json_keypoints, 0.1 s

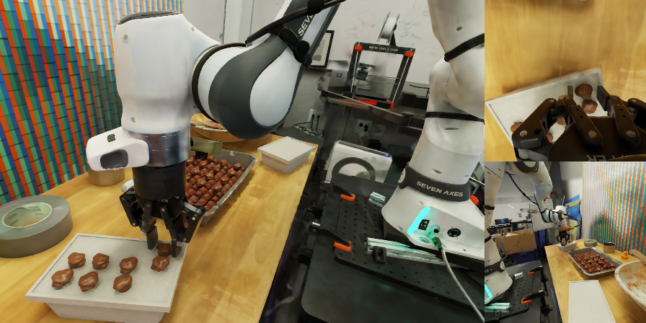R 427 395 79, -2 -1 -100, -99 -14 2, 38. Camera 194 665 417, 34 -83 -44, -90 -42 11
{"arm": {"points": [429.5, 396.4, 199.3, 455.7, 398.9, 78.6, 398.1, 390.9, 80.0]}}

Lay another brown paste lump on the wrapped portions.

{"arm": {"points": [427.0, 394.4, 197.6, 448.0, 397.4, 77.5, 405.7, 392.3, 77.6]}}
